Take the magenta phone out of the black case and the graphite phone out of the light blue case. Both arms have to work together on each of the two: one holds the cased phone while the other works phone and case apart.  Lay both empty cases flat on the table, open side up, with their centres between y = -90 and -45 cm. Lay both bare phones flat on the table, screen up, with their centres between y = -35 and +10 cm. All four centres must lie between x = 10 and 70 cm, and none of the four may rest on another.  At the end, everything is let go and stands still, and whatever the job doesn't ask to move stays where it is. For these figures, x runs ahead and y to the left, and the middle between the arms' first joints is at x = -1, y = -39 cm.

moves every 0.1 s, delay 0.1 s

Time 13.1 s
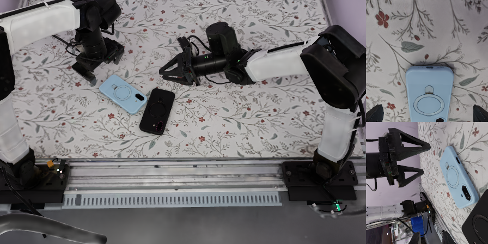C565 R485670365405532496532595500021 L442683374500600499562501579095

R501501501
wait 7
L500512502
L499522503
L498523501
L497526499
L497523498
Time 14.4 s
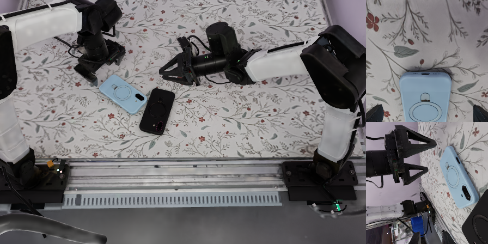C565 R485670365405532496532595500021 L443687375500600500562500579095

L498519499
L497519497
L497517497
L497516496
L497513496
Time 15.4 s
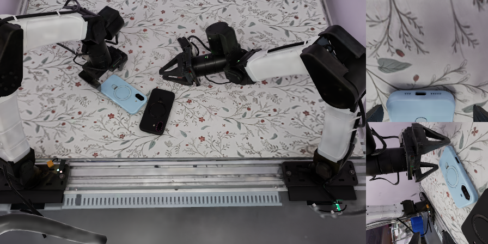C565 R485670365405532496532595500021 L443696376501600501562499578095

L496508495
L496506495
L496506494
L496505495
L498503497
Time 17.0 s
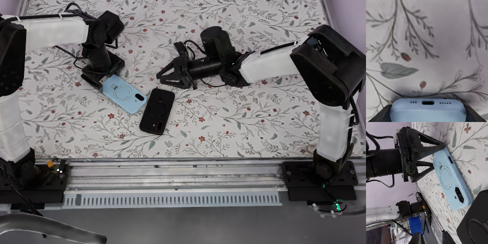C565 R483675365406534495534594499021 L442698374499600498562502578074

R489503502502502502500 L506463499507519497490
R488503502502502502500 L509463499510524495490
R488503502501501502500 L511466498512528494490
R488503502501501502500 L511472496512529495490
R490501502501501503500 L513476496512531495490
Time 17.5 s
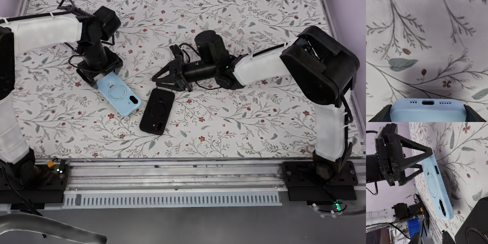C565 R480679365406535495535594499021 L441692373501600502577498564074

R491500502502502503500 L515477499513531494490
R493498502502502503500 L516477501514531493490
R493497502502502502500 L516475502514531492490
R493496502501501502500 L518475503514532492490
R493497502 L519475502514532491490
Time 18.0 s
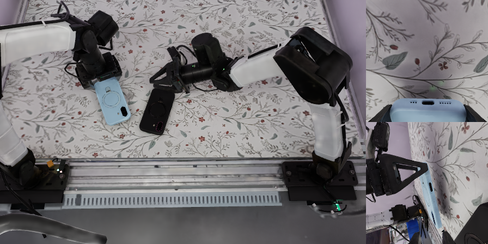C565 R478680365406534495535594499021 L442691370505599509593492535074

R494498501 L520476501514532491490
R495500500 L521476499513532490490
R495500500 L522475500513532490490
R494499500 L523474500514533490490
R494499501 L523474500514533489490
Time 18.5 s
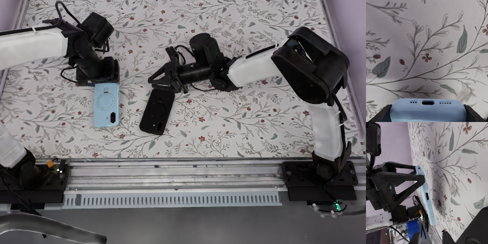C565 R477681365406534495535594499021 L444689368513598514599487501074

R494498501501501502500 L522474499514533489490
R494498501501501502500 L523474499514533489490
R494498501501502502500 L523474500514533489490
R493498501502502502500 L523474500514533489490
R493498501502501503500 L523474499514533489490
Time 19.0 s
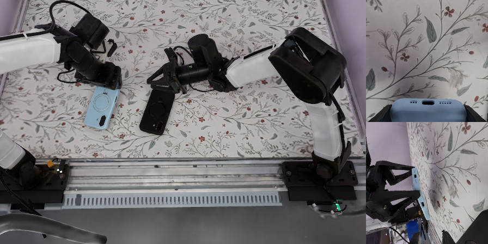C565 R476682365406535495535594499021 L447687366523596516592484465074

R493498501501501503500 L522474499514533489490
R494497502501501503500 L521474499514532488490
R494497501 L521473499514532488490
R494496501 L520473500513532488490
R493496500 L520473500514532488490
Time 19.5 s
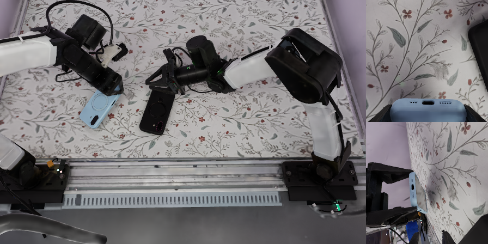C565 R475683365406534495534594499021 L450685364533593513573483434074

R493497500 L520472500514532488490
R493497501 L520471499514532488490
R494498501 L520471499514532487490
R494498502 L519469499514532487490
R494498501 L519468499514532486490
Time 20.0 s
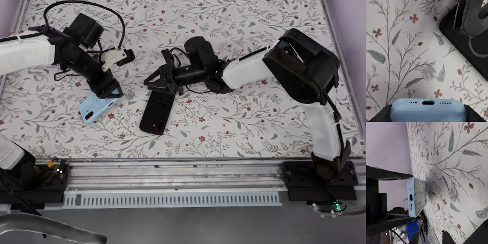C565 R473684365406534495534594499021 L453684362542591507545486412074

R494498501 L519467501515531483490
R494497501 L520467502516530480490
R494497501 L520469504516525475490
R493497501 L521471504515521470490
R493498501 L520475504514516465490
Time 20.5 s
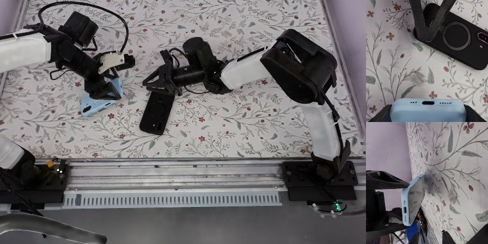C565 R472684365406534495534594499021 L454682360554584499516488402074

R493498500 L520475506513512462490
R494499500 L520475509513508461490
R494498501 L520474511513505461490
R494497501 L520475511513504464490
R494497501 L520475512512504468490
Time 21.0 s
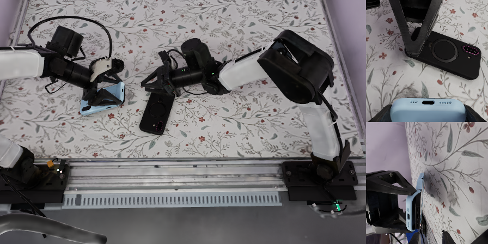C565 R471685364406534495534594499021 L456684358578563498507489401074

R495497501 L519474513511504471490
R495496501 L518472512510505477490
R496496501 L515471509509505482490
R496495501 L513470508509505486490
R496496501 L511473505507505488490
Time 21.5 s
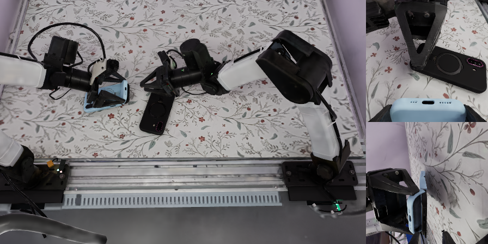C565 R471686365406534495534594499021 L458685360588548503507493400074

R497496501 L509476503506505489490
R498497501 L508477502505504490490
L507480501504504491490
L506484501503503493490
L504488500502502495490
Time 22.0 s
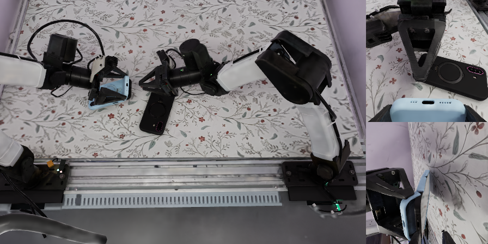C565 R470684365405532496532595500021 L460681361591542502504497400074

L502492500501501498490
L501495500
L500497500
L500497500
hold
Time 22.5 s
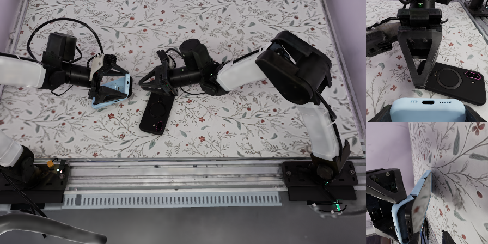C565 R470684365405532496532595500021 L461679361592538502502499400074

hold
hold
L500502500
L500502500
L499503500
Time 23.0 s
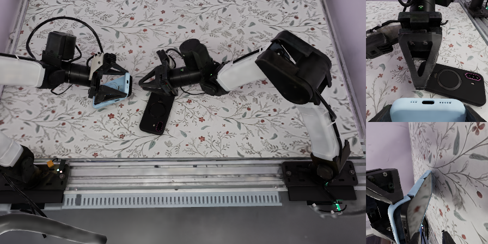C565 R470684365405532496532595500021 L461678361592538502502499400074

L499503500
L499503500
L499503500
L499503500
L499502500
L499503500
R500501499 L500507500500500499490
L501510500500500497490
R499501500 L501513500500500496490
R499502500 L501515499500500495490
L501516500500500496490
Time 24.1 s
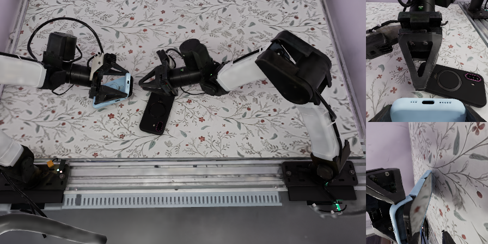C565 R469684365405532496532595500021 L462679361593536501502498400074

R499502499 L500516500500499496490
L499516500500499497490
L499513499
L498510499
L498507499
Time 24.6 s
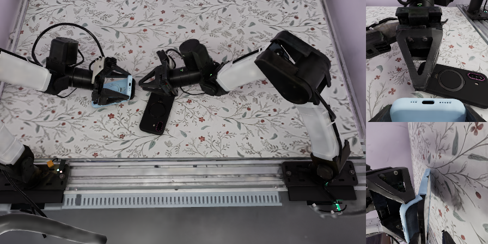C565 R469685365405532496532595499021 L462682362595532501501499400074

L498507498
L498507498
L498507498
L498507499
L498506499
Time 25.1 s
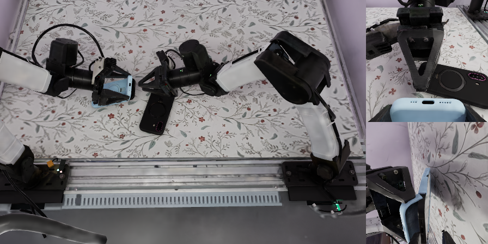C565 R469685365405532496532595499021 L462682362595532501501500400074

L498504499
L498502499
L498502499
L498503499
L498503499
L499503499
L499503499
L499503499
L499502499
L499502499
L499502499
L499502499
L499502499
L499502499
L499502499
L500502499
hold
R498500500
R495500501
R493501501
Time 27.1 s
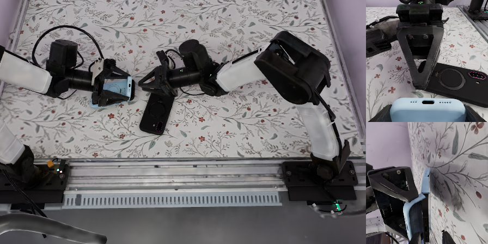C565 R469685365405532496532595500021 L462683362595531502502500400074

R492502500501501499500
R493503498
R493503498
R496503499
R498504500
